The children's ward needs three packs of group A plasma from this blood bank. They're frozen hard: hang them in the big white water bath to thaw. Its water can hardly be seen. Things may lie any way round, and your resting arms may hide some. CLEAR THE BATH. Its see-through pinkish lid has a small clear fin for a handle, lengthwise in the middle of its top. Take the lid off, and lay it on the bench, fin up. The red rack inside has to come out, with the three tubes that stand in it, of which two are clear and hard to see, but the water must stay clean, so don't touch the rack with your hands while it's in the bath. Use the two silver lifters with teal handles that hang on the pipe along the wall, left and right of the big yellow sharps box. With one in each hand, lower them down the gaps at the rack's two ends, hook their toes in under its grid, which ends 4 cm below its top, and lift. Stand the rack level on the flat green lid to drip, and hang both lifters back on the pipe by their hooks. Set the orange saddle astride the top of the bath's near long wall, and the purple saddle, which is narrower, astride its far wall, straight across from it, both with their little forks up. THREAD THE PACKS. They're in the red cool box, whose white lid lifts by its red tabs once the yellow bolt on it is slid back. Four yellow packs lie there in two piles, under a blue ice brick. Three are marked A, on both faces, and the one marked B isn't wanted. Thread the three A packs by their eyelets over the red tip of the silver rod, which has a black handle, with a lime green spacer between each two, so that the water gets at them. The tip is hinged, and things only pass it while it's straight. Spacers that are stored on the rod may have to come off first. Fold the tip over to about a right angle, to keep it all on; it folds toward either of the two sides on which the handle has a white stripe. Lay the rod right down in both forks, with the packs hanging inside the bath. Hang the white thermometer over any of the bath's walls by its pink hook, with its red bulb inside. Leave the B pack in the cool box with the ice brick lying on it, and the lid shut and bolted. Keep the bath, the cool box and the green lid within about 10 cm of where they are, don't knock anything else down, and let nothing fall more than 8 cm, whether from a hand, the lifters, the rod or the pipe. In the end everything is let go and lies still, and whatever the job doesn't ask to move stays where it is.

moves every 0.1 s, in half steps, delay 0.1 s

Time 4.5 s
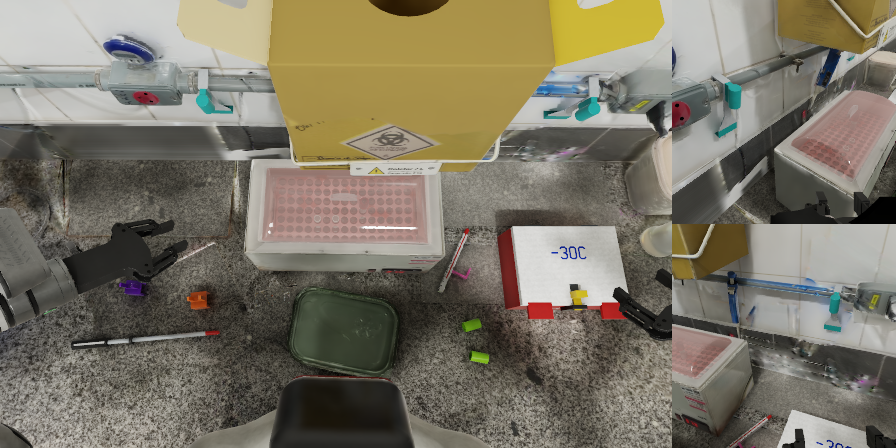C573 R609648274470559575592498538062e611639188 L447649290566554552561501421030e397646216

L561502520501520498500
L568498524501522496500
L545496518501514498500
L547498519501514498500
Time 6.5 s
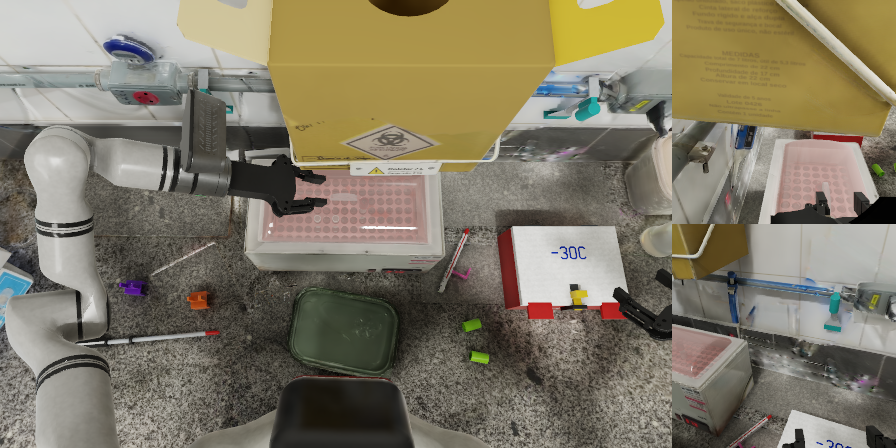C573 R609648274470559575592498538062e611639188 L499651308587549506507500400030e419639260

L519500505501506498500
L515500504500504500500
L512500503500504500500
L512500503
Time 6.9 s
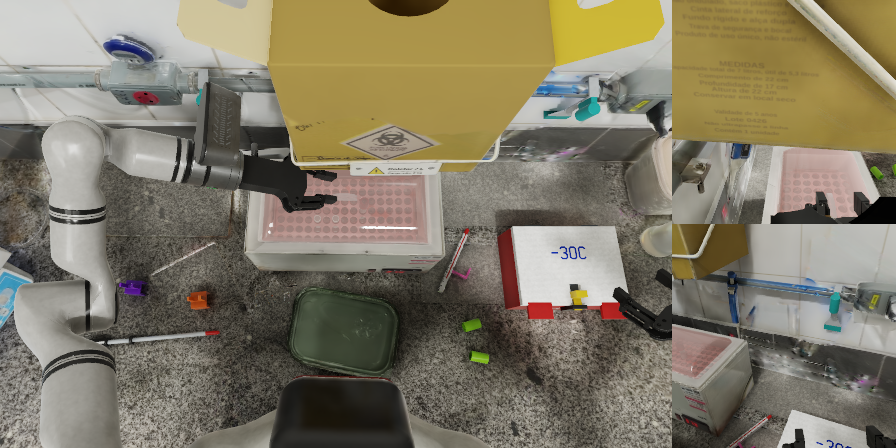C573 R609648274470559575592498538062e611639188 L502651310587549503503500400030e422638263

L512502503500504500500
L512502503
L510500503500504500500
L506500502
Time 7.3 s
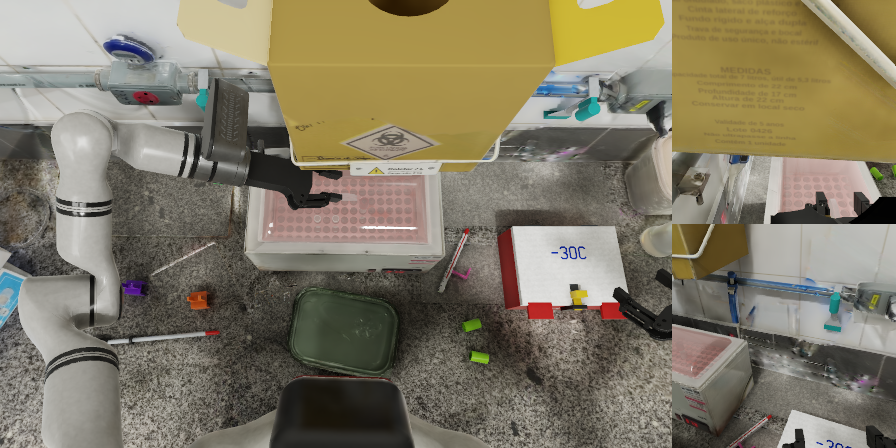C573 R609648274470559575592498538062e611639188 L505651310588548501501500400030e423636264

hold
hold
hold
L514514493500500500493
L530526489498502499493
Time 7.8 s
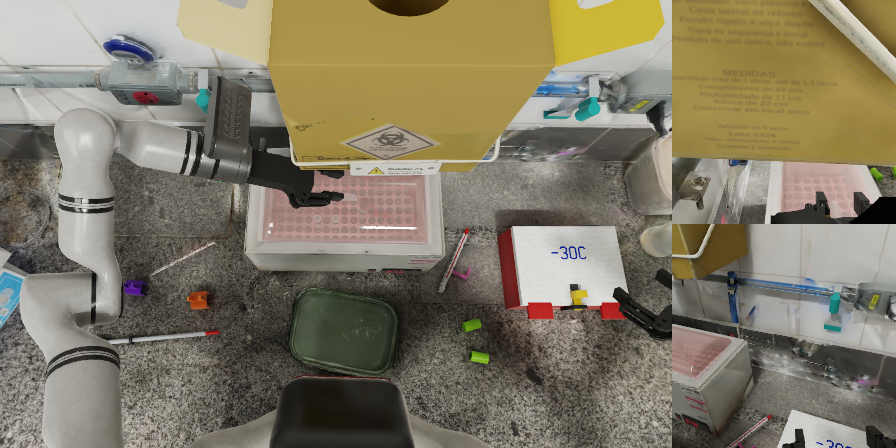C573 R609648274470559575592498538062e611639188 L505651310588548500500501400029e424636265

L525538492498502499490
L515540498500500500493
L506530500500498500492
L504516499500500500495
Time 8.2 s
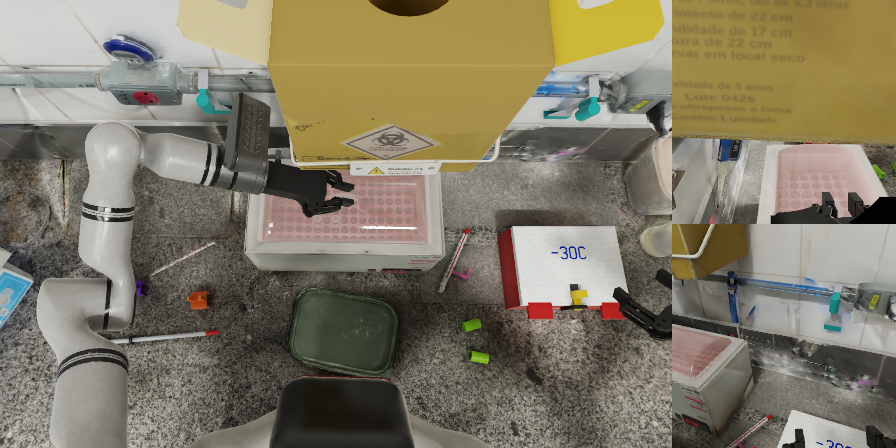C573 R609648274470559575592498538062e611639188 L510658309587549499499500400017e426640264

L501508502500500500484
L499504502500498500486
L500500500500500500495
L500500500500500500494
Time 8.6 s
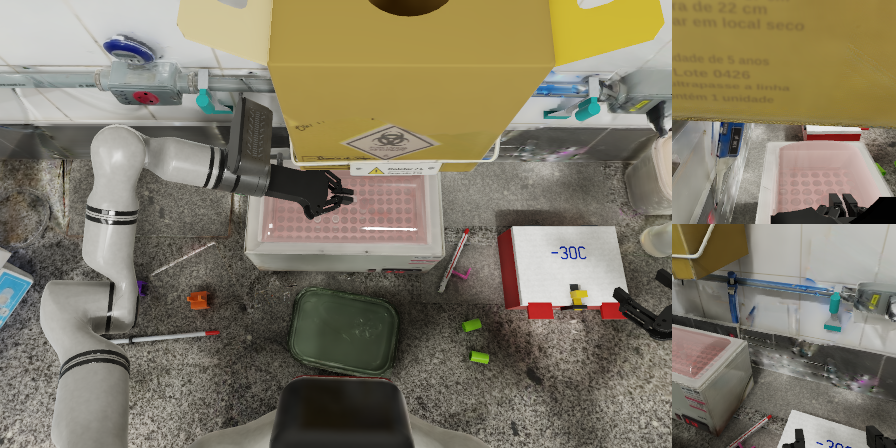C573 R609648274470559575592498538062e611639188 L510660309587548499499500400006e427641263

L500500500500500500494
L500490500
L500480500
L499456502
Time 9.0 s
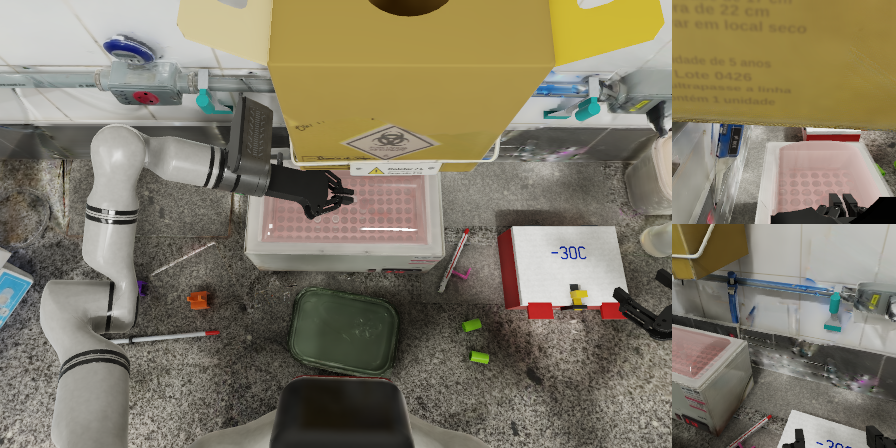C573 R609648274470559575592498538062e611639188 L510659309587549499499499400006e427641263

L501438502
L502456501
L500484500
L500496500
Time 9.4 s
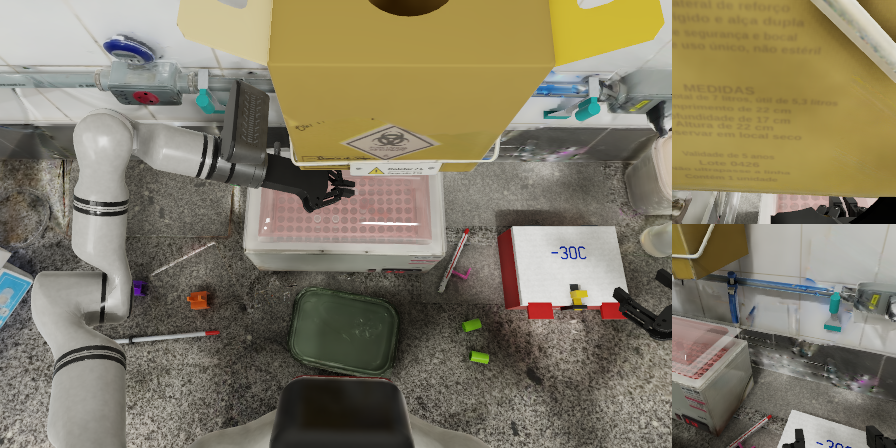C573 R609648274470559575592498538062e611639188 L510651309587549499499500400006e426637266

L499494502
L499494502
L499494502
L500496500
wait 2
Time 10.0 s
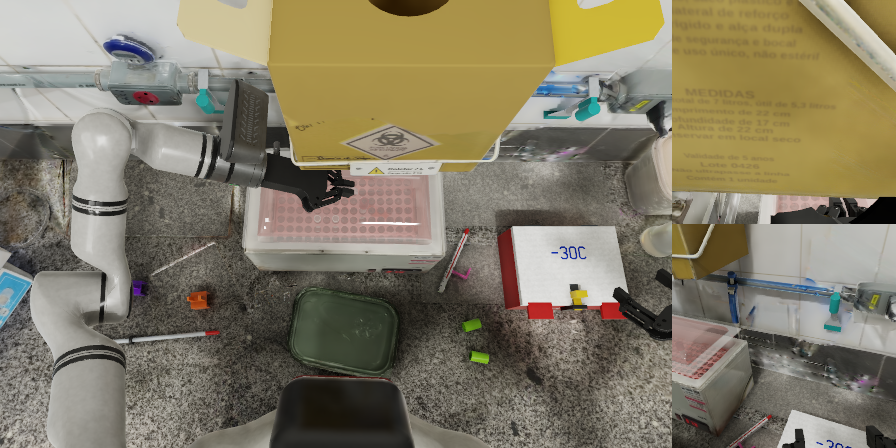C573 R609648274470559575592498538062e611639188 L510651309587549499499500400006e426637265

hold
L478498482
L456498462
L444502452501498498494
L465502470
L464504472
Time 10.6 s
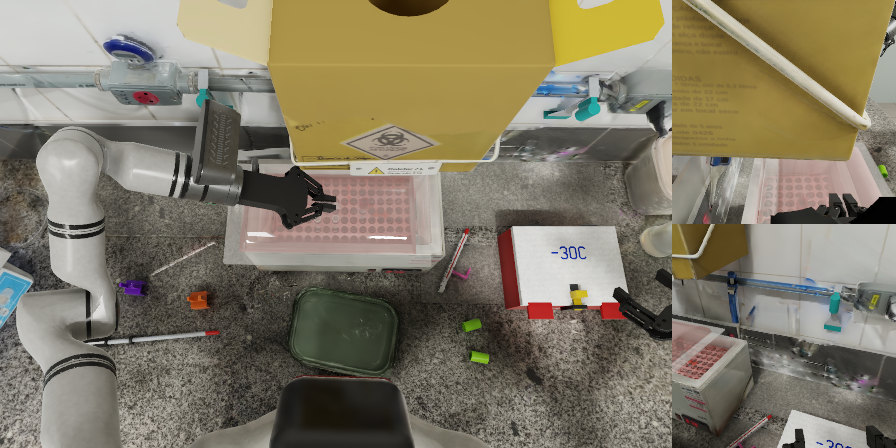C573 R609648274470559575592498538062e611639188 L502650302588548500499501400006e420641260

L453500459
L444502452502498501494
L465504470
L465504470
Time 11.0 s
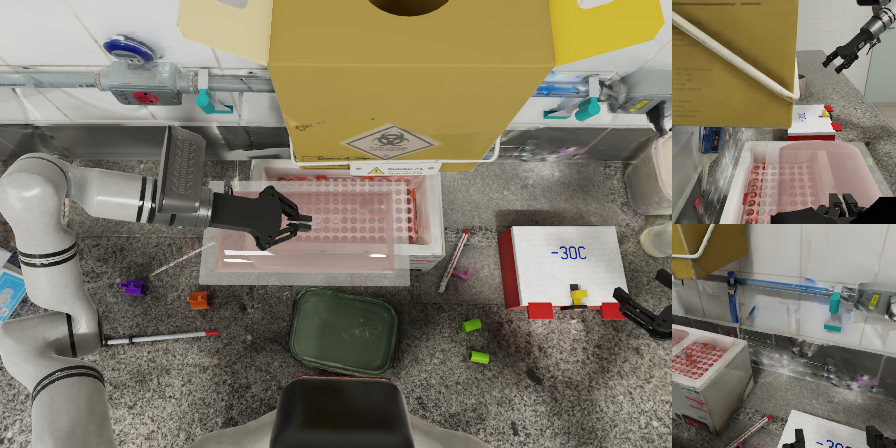C573 R609648274470559575592498538062e611639188 L493650294588547501500502400006e414644253

L453502459
L446504453500500500494
L466504470
L465506470500498500494
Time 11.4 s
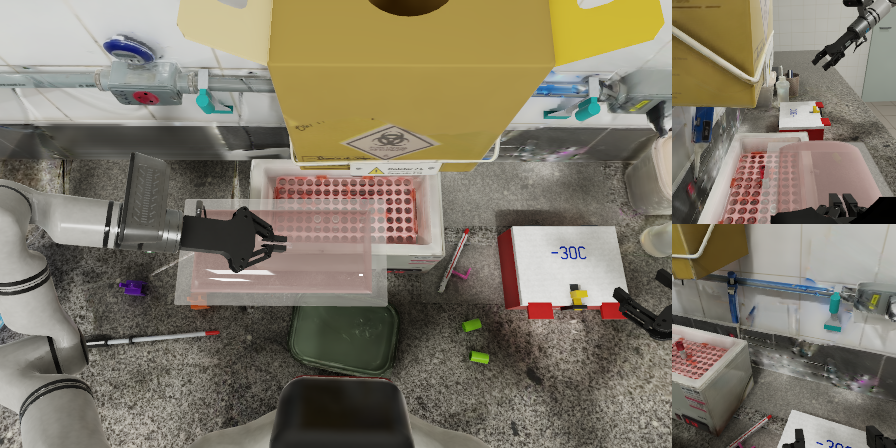C573 R609648274470559575592498538062e611639188 L485650286588547501500502400006e409646246

L453506459
L444508452500498500494
L466506470
L466510470e471494453
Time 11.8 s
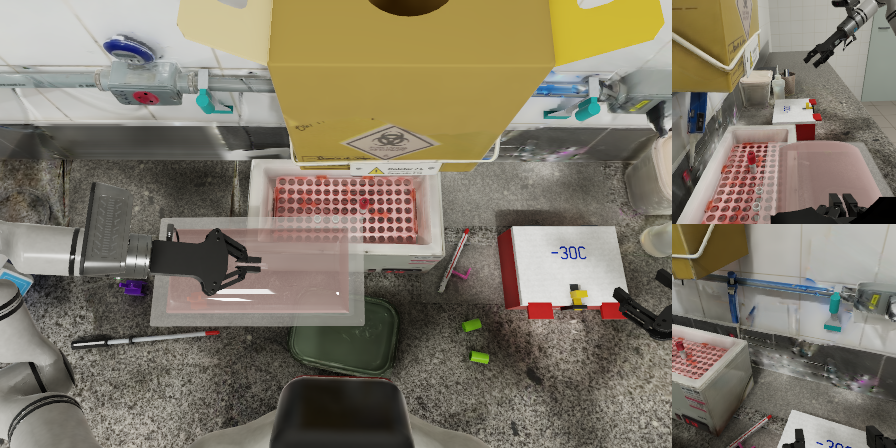C573 R609648274470559575592498538062e611639188 L476650279589546503501503400006e404647238

L453510460e465490439
L443512456500496500494
L465508470
L466514470
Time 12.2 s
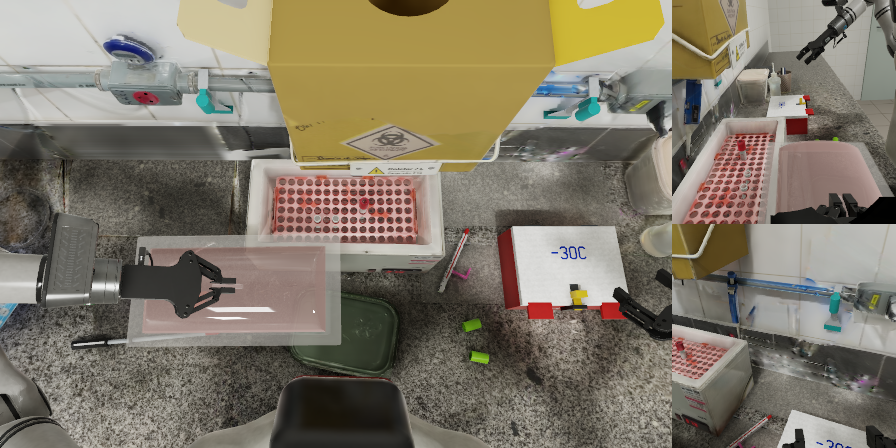C573 R609648274470559575592498538062e611639188 L467652271589546504502504400006e399646227

L454518463e477484440
L445522457e474478427
L462514473
L466518472496496501494
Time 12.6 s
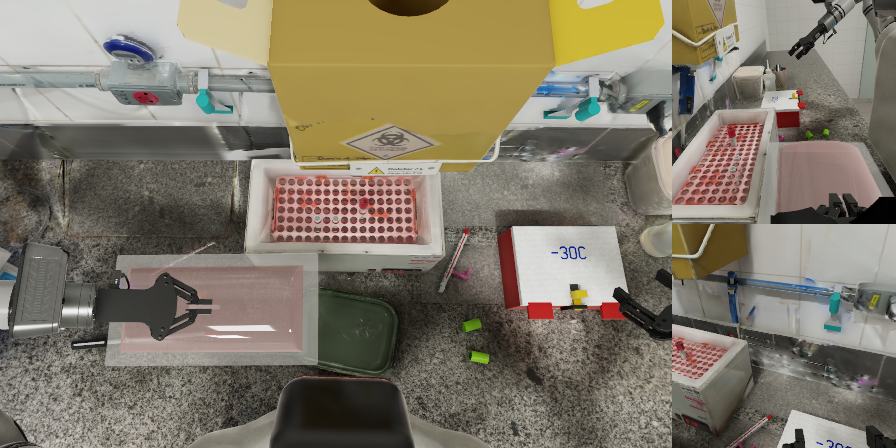C573 R609648274470559575592498538062e611639188 L458655264589546504502505400006e395644217

L456526463
L449532458498496499494e488478437
L468522473e485470448
L467524475496496501494
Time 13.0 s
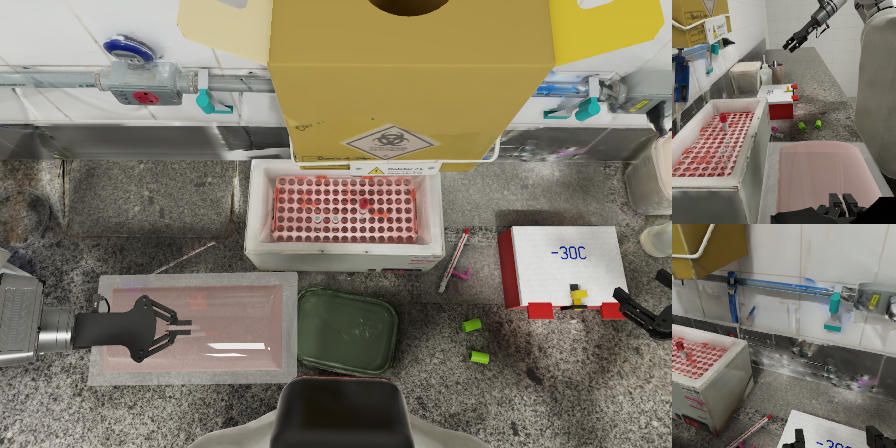C573 R609648274470559575592498538062e611639188 L450660257589546505503505400006e394642208

L462532465498498501494
L456542455495496503494
L472526472e493474463
L479528472e493470465
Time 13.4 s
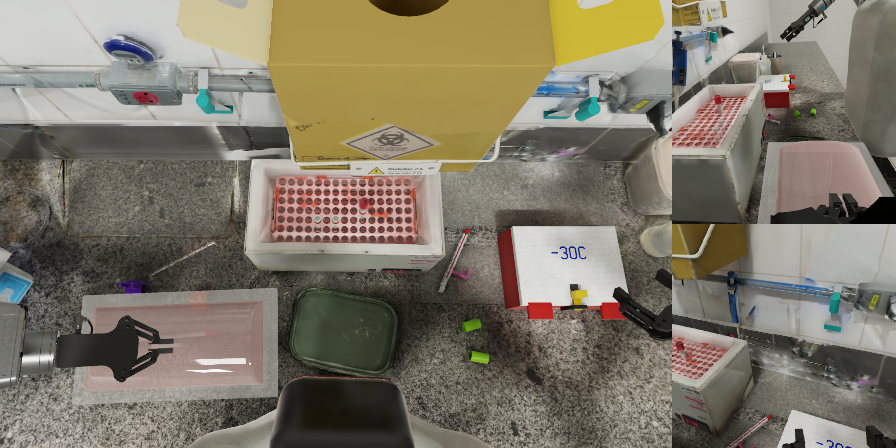C573 R609648274470559575592498538062e611639188 L443666251588547506505504400006e394640201

L466538464498496501494
L465548453494496500494
L482530468
L486532467e498478477
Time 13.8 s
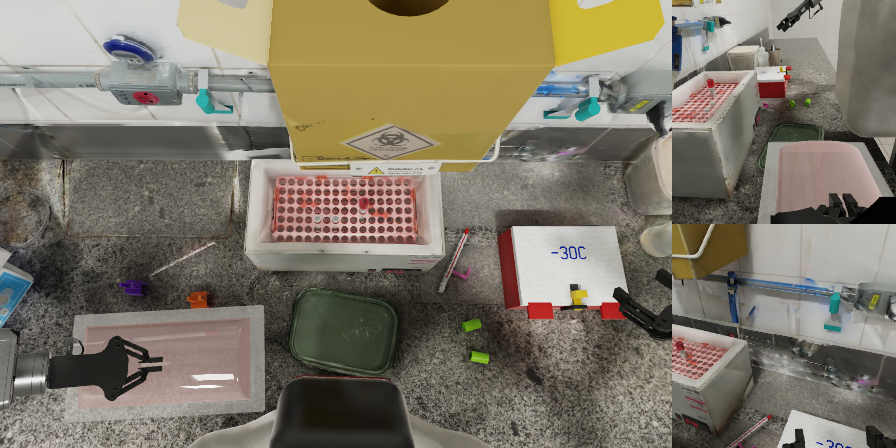C573 R609648274470559575592498538062e611639188 L437673244588548507507503400006e394636195

L480544458498498501494e498474470
L472548451493494502494
L484532467
L492532467
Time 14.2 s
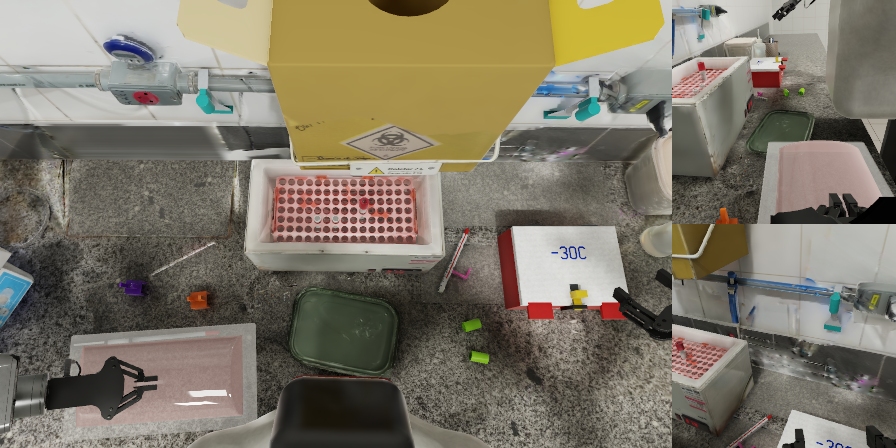C573 R609648274470559575592498538062e611639188 L433682236587548508508502400006e394634190

L488544458498500499494e502490486
L487552447494498500494e500488485
L487556470496496501494
L496564482
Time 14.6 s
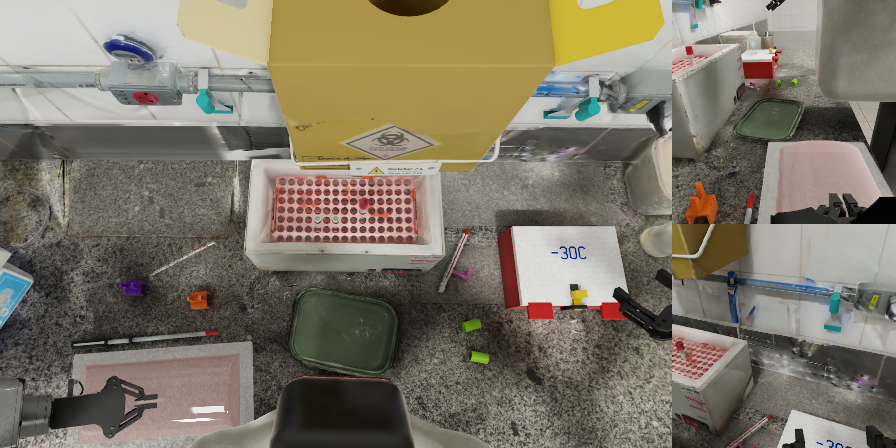C573 R609648274470559575592498538062e611639188 L430691229587548508509501400006e395634189

L503540495
L505520497
L503518497e496498509
L503516497e494496507
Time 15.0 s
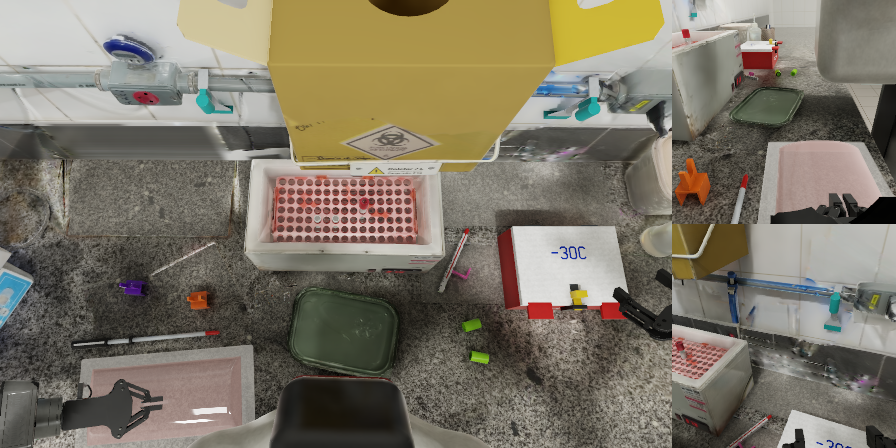C573 R609648274470559575592498538062e611639188 L430699227587548508509501400006e395637191

L499508502
L502504499498502499524
L503502497498502499524
L502502494498500499518
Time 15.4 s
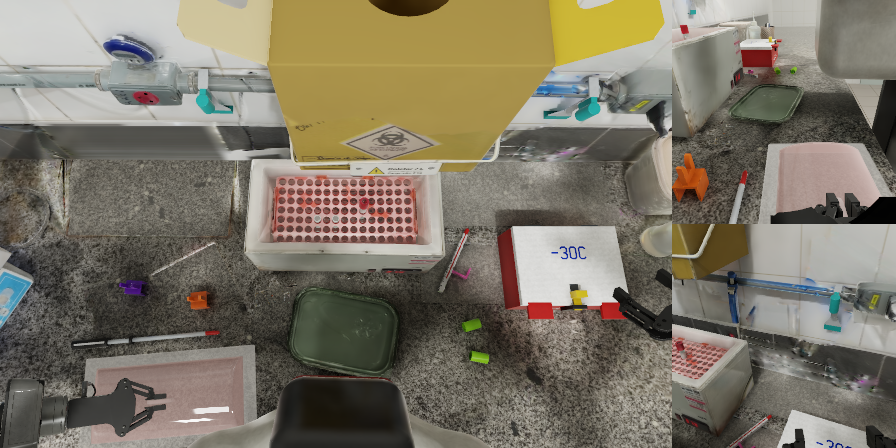C573 R609648274470559575592498538062e611639188 L430701228587548508509501400018e395637193

L502502494
L502502494
L502502494
L501502496
L501456496
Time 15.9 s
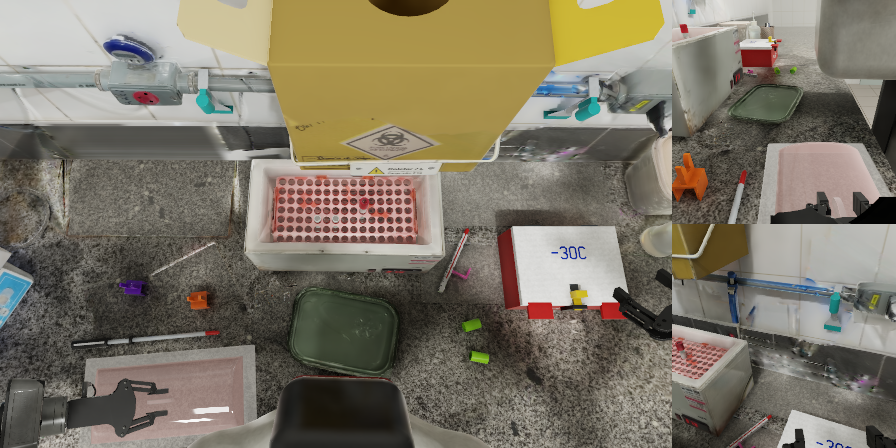C573 R609648274470559575592498538062e611639188 L430701228587548508509500400028e395636192

L501410498
L497436497
L497484495
hold
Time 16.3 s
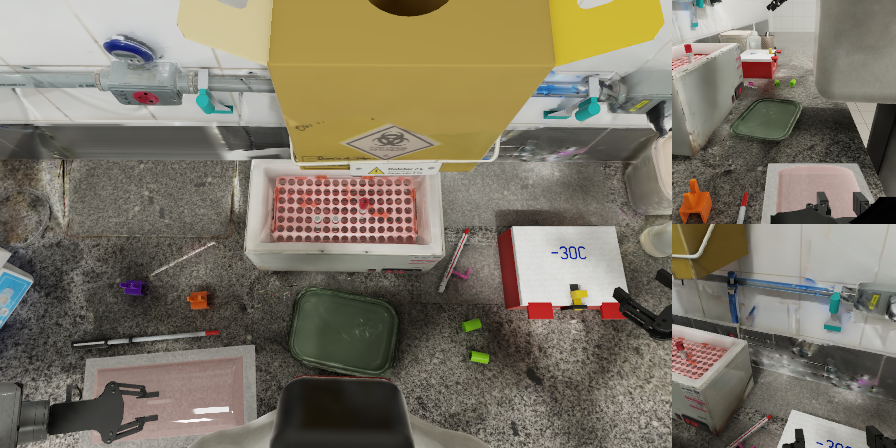C573 R609648274470559575592498538062e611639188 L430689227587548508509500400028e394631188

hold
hold
R499500504 L503486528498492501500
R498498508 L506472553496484501500
R497498510502502501500 L508466564498480501500
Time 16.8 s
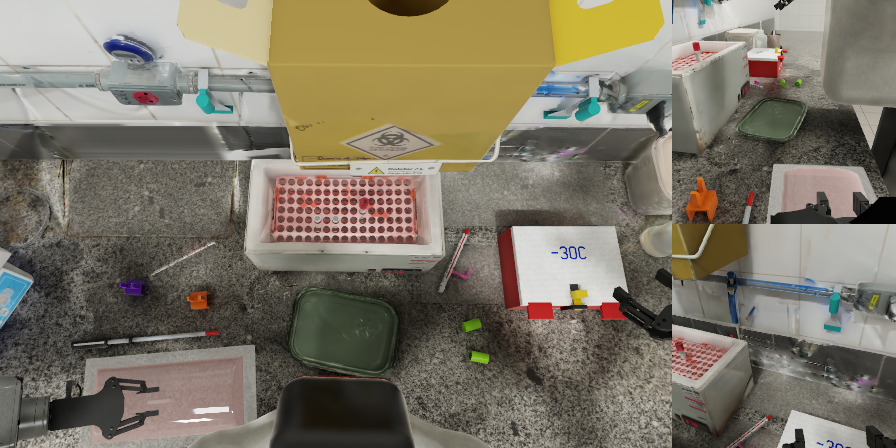C573 R609648275470559575592498538062e611639188 L431687231587548511514498401028e394630187

R498498506 L505480536499488502500
R498500506 L505482536499488502508
R500498508 L508474554496482501508
R497498510502502501500 L510466563498480501505
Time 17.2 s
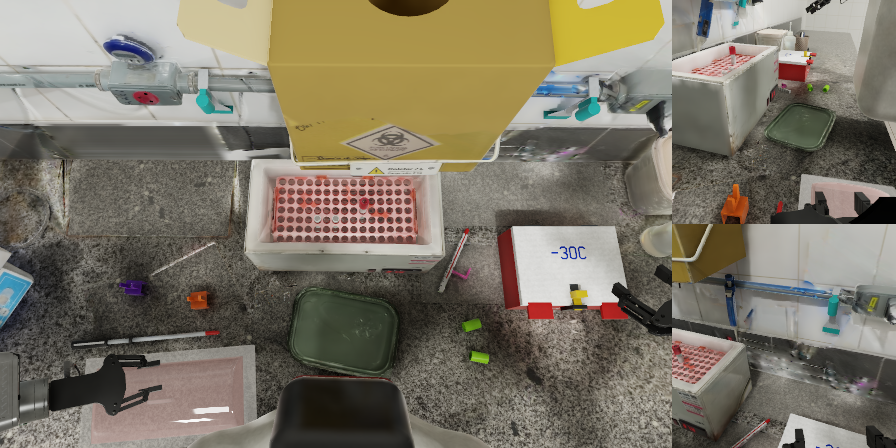C573 R609648276471558576593498537062e611640188 L432682241585550520525495403033e394628185

R498500508 L505480536498490501500
R498500506 L505480536498490501500
R498498508500502500500 L508472556497482503500
R497498510 L510466565499480504500
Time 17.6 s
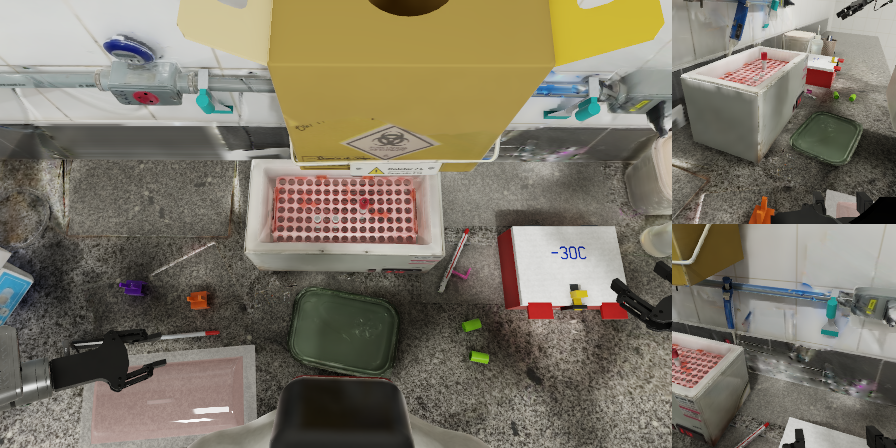C573 R609648277471557577593498536062e611640189 L434677252581551528536493407036e394625185

R498500508 L505482536498488501500
R498500508502502501500 L505480536498488501507
R498498508 L508472554498482501507
R497498510 L508466562499480504505
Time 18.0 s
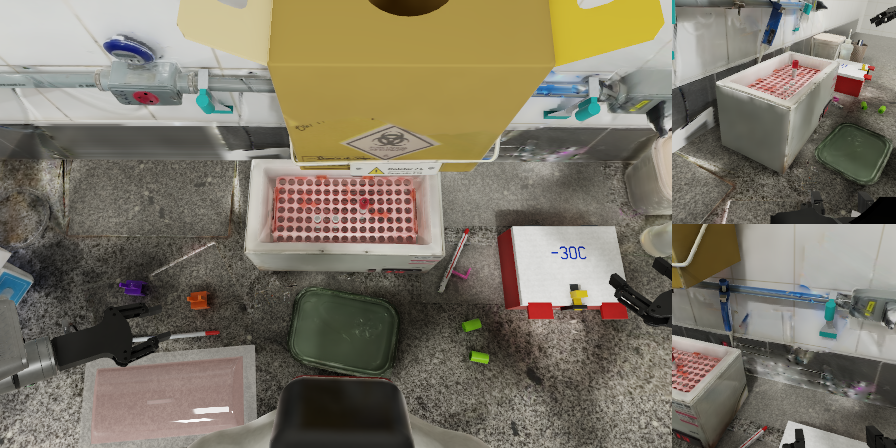C573 R609647279472557577594498535062e611641189 L436672262577553536547491412040e393622184

R498500508 L505482536497488503500
R498498506500502500500 L505480536498488501500
R498498508 L508472554497482503500
R499498510502502499500 L510466563499480504500
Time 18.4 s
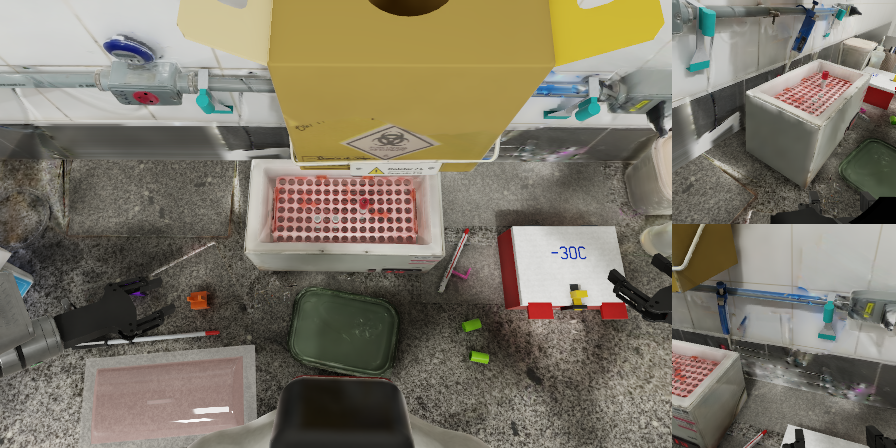C573 R608647280473557578594499534062e611641190 L437666272571555544558489419043e392619185

R498498506 L507480537499488504500e494492509
R498500506 L506482539499488504500
R500498508 L510474554499482504500
R497498510501502502500 L510466563498480506500
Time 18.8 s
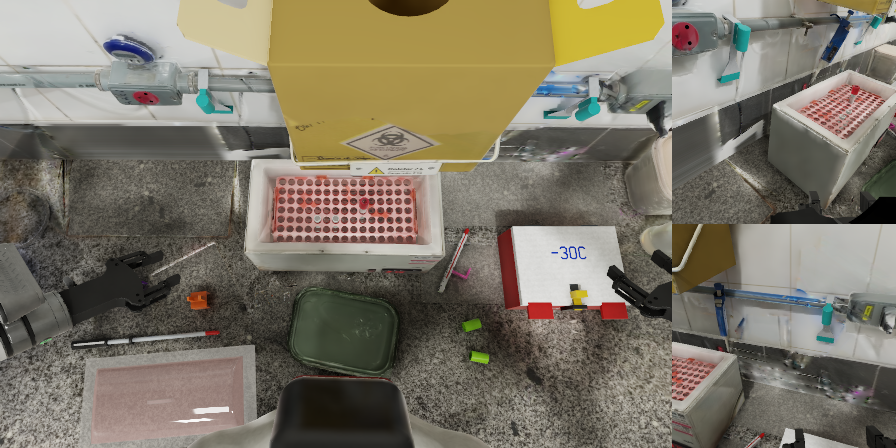C573 R608647282474556579594498533062e611642190 L439661282564557551568488428043e390615187

R498498508 L505480536499490504500
R498500508 L506480539500490506500
R498500508500502500500 L510472554498480506500
R497498510 L513466561500480506500
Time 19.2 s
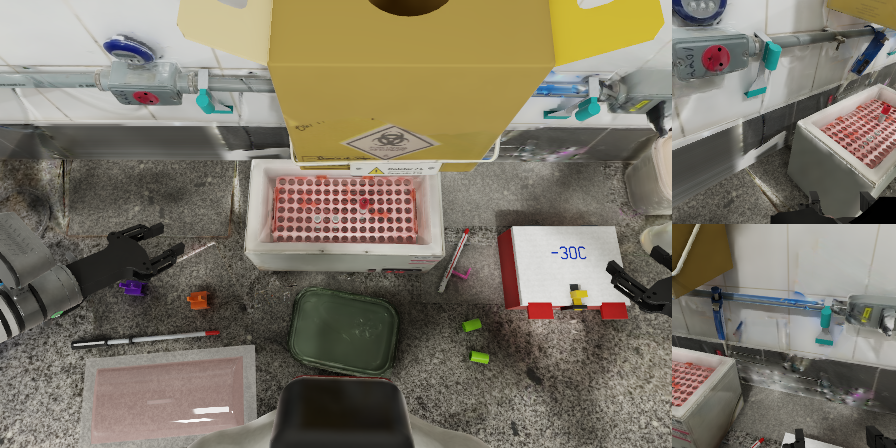C573 R608647283474556579595499532062e611642191 L441656292556559558577488437043e388607191

R498500506 L505482536500490506500
R498498508502502499500 L509480537500488506500
R497498510 L513474551498478506500
R497498510 L514468556502480509500
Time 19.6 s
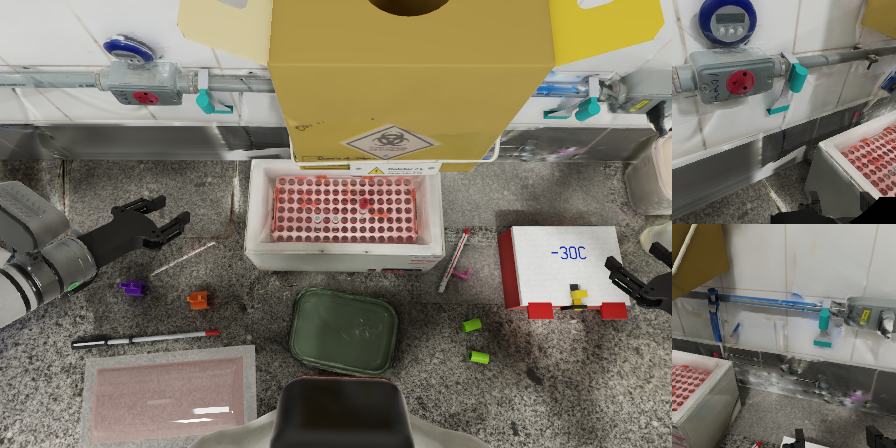C573 R608646284476555580595498530062e611642192 L443651302546561564585489449043e389593199

R493494535505508503491 L514472549501482511500
R488490561507514504491 L514474547501480511500
R483488570510514503494 L514472547503480511500
R491490543506508500500 L512474532506492510500e515478529
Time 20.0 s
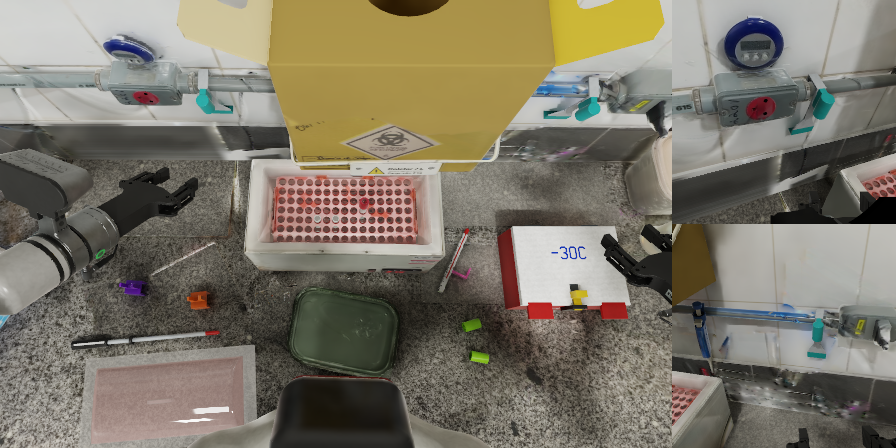C573 R606645293481552583597499523054e611644196 L444647312532564570594490466043e397570211

R491490541506508502495 L527464538511494511500e472536534
R488490559508512502495 L528466543510488511500
R483486570510514503500 L527466546510484509500
R491490543508508502500 L524482525505492503500
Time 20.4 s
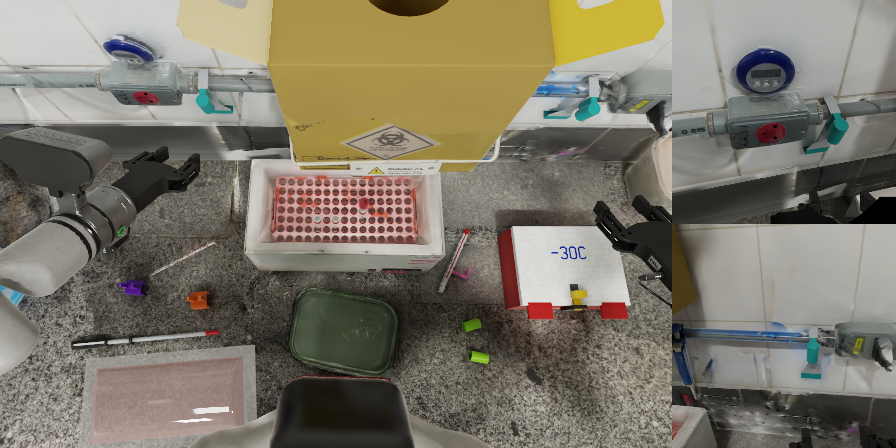C573 R604644304487548587599500514050e611647202 L446642319519563575598496479043e395574220

R489488543508508500494 L526484519506492502500
R488490561508514502494 L516486525506480502500
R483484566510512501500 L527478530507484504500
R489488543506508502500 L526484519503492503500
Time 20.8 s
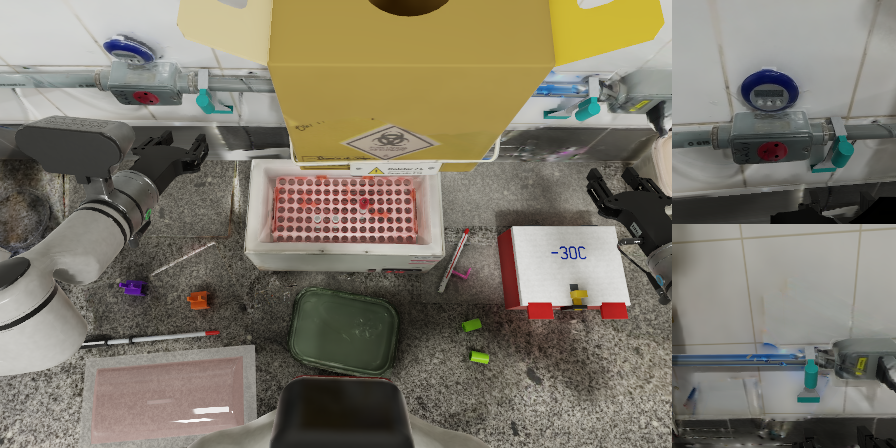C573 R602642315494543590600501506045e610649211 L449639324508560579600498491043e395581235

R491490535504506501500 L519488515504492501500
R493492535504506501500 L511492513504490501500
R489492532506506502500 L515490512504492501500
R493494527506506502500 L511492511504492501500
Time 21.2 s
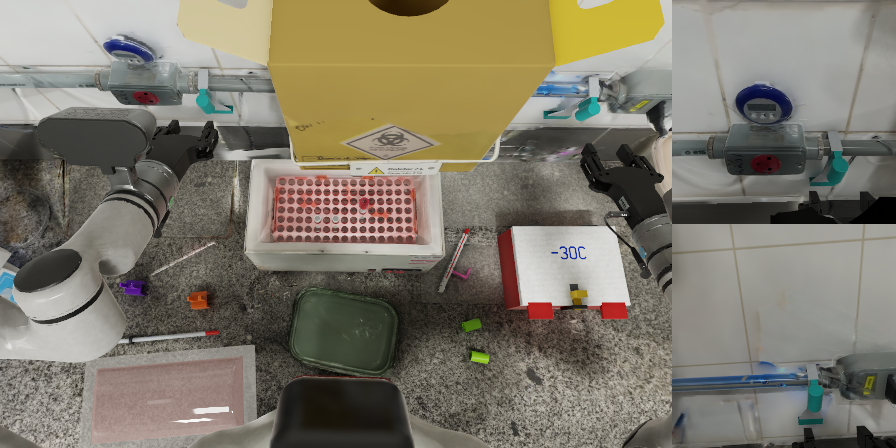C573 R601640323499540592600502500045e609650219 L452636328502558581600499498043e400583246

R492494523 L510494509502494501500
R493494517502502501500 L509496506
R496498514 L507496506502496501500
R497500512502502501500 L503498505
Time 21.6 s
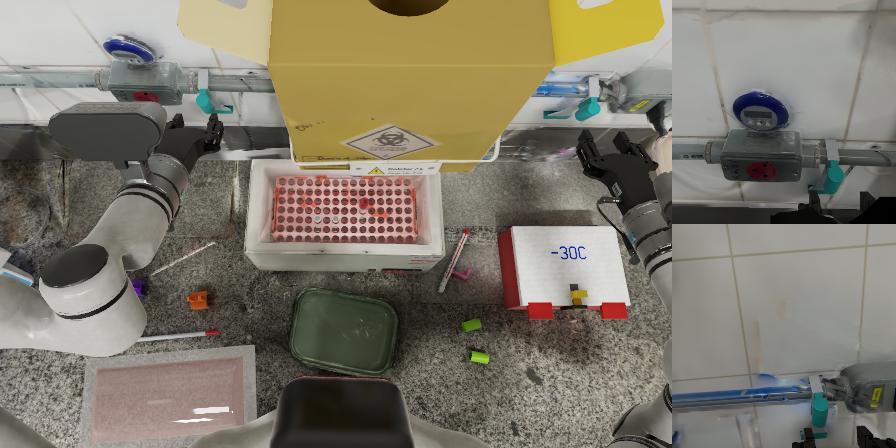C573 R600639327501538592600503498045e608651223 L453635329498557582600499503043e403584251

R497500512 L507498504502498501500
R495498511502502501500 L503498505
R497498512 L505498505499498502500
R496498509501502502500 L501498504
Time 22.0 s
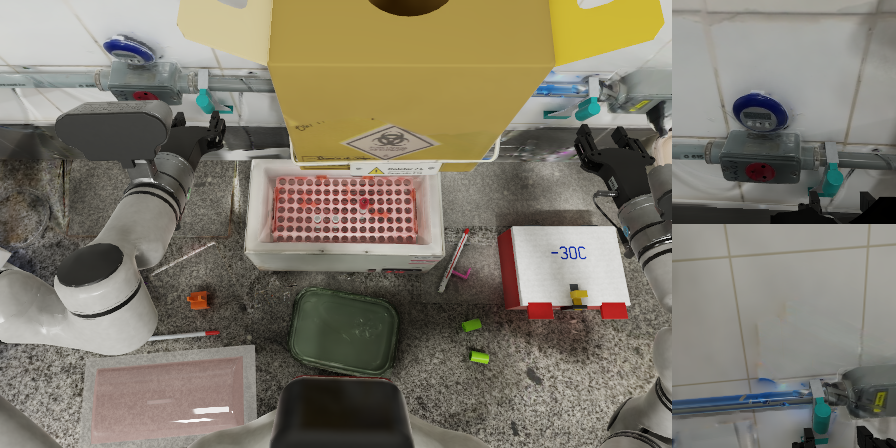C573 R599639329503537593600503496045e607652225 L454635330496556583600500505043e405584253

R499498504
R498500501
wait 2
R496512522501500498500 L502512517
R495522542 L503522536496500501500
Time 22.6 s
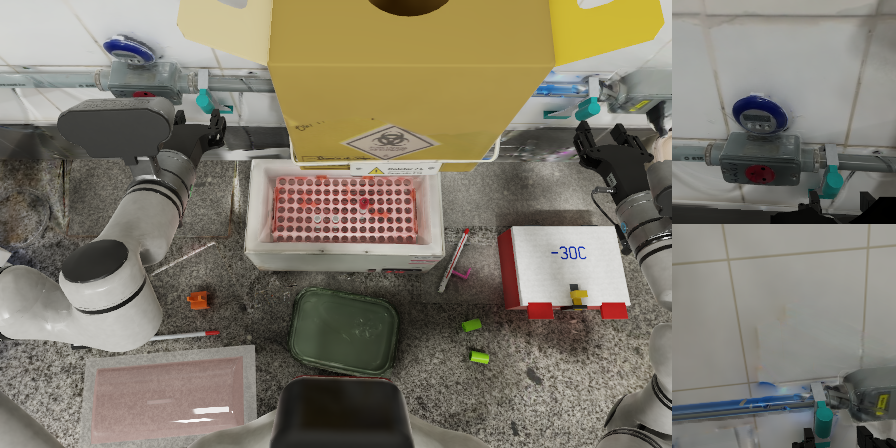C573 R599639331503537593600503495045e606652226 L454635331495556583600501506043e406585255

R495520544 L504526538
R497514541 L503524534
R501510529 L502520523
R499506520 L502512517
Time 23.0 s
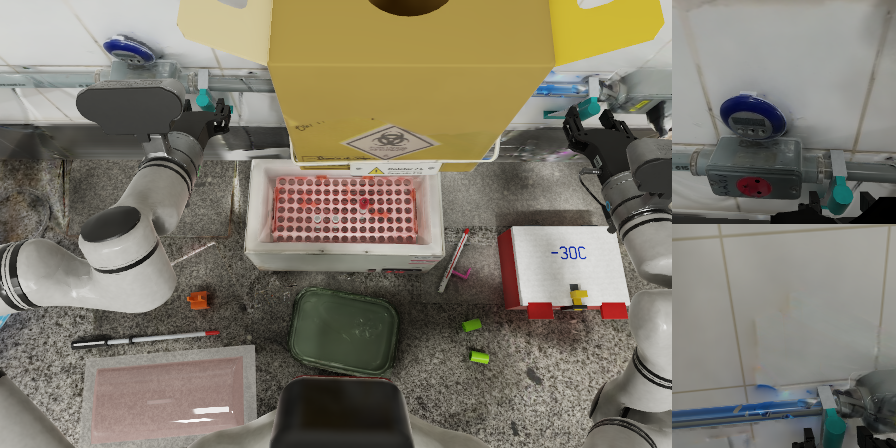C573 R599643339504537593600503495045e602654230 L454639338495558581600501506043e407588258

R499502510502502501460 L502506509501502498460
R499500504502500501460 L501502502501500498460
R498500501500500500470 L500500500500500500471
R500500500500500500482 L500498500500500500482
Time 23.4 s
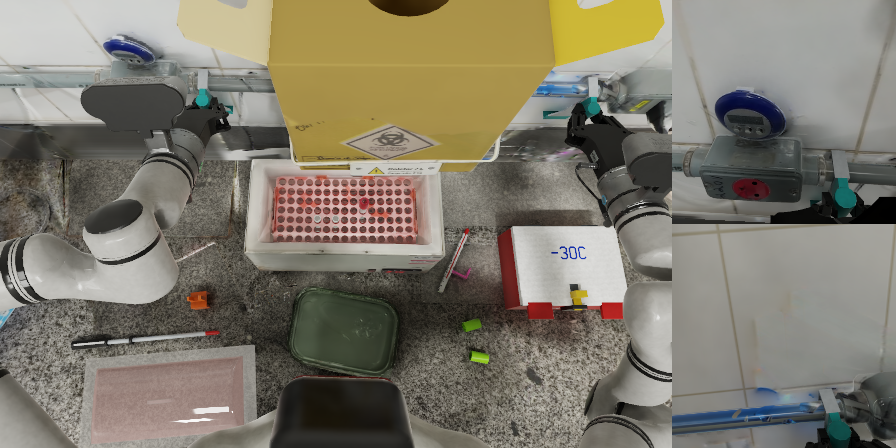C573 R598644341504536593600503495019e601655231 L454641340495558581600500505019e407590258

R502500501501500498482 L500498500500500500482
R502500501500500500482 L501498502500500500482
R501488496 L501486498
R502478494 L501474496
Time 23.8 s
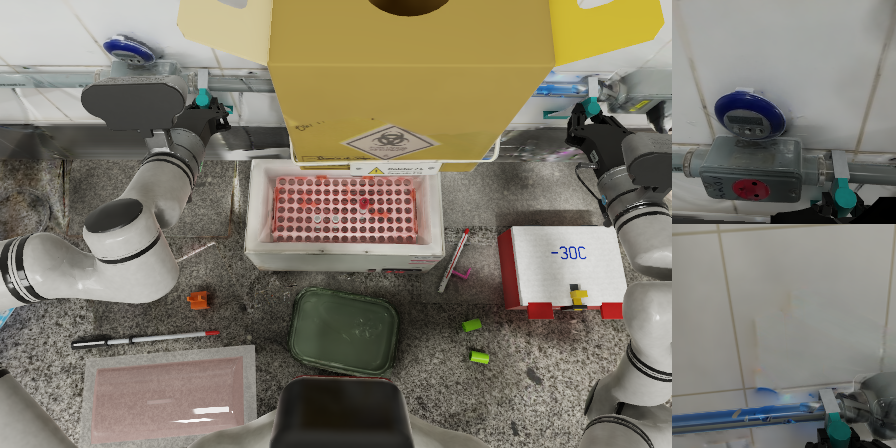C573 R599643341504536593600503495019e602654231 L454641340496558581600500505019e407589258

R500462492 L498462493
R499454487 L498456491e498486491
R498466462 L497468464502500501490e491490485
R496486439501496496490 L497490439500502500490
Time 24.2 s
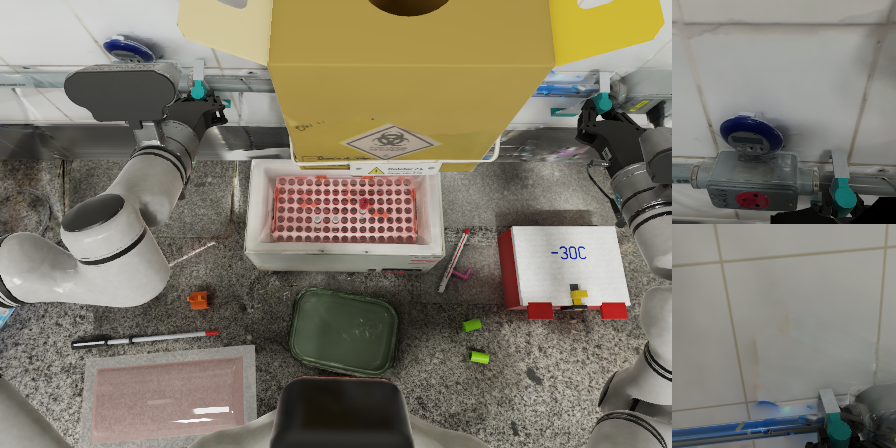C573 R598637338504536593600504495019e605651233 L455633337496558582600500505019e407586256

R499502442 L495500441
R486504461497484497490 L498500462499514504490
R468506473495470495490 L505506474497530505490
R462506480495466497490 L501512480495532503490
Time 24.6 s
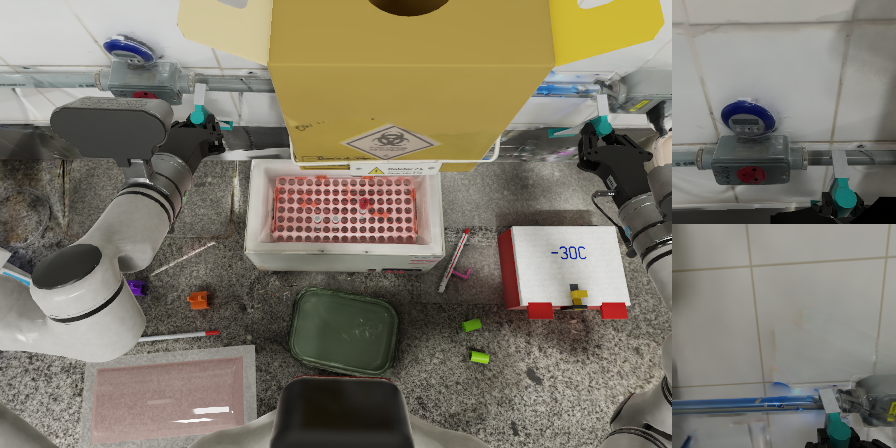C573 R595636328495537593600501505019e608650226 L456633327504559581600502494019e403584250

R457506482495464497490 L500512484495532503490
R457504484495464495490 L502514486495534503490e461512436
R456504486495464495490 L501514488493532502490e469516446
R454504486495462497490 L502520484491532502490
